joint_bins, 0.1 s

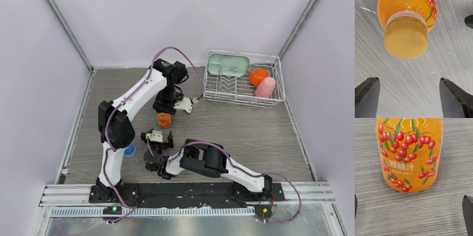R joints 76 143 76 71 85 -4, 276 111 49, 99 -15 -1, -15 -99 0, 87. L joints -37 123 121 -88 -1 75, 345 96 158, 1 0 -100, -93 37 -1, 49. Camera -115 16 852, 50 2 -87, -1 -100 -2

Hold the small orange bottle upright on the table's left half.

128 128 128 128 128 128 255 128 128 128 128 128 128 142
